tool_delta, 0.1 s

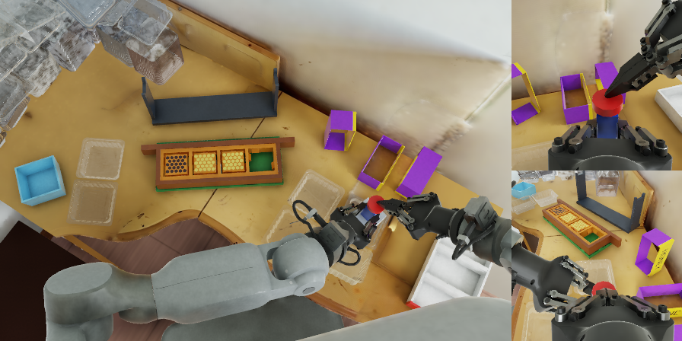R 253 926 297, -59 67 45, 61 0 79, 2. L 252 985 302, 62 55 55, 66 0 -75, 26. Camera 1083, 0 93 37, 100 0 0

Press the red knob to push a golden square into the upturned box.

R500499500500500500499 L500500500500500500474
